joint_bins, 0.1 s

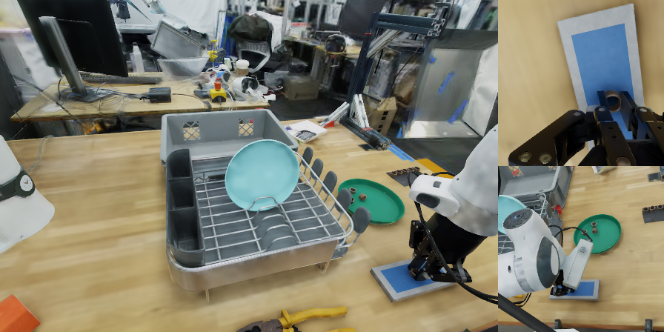R joints 21 17 0 -164 6 183 -66, 320 113 31, 2 0 -100, -98 18 -2, 19. Camera 125 539 480, 79 -20 -58, -21 -98 5

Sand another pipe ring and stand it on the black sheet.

134 130 127 130 130 128 131 0
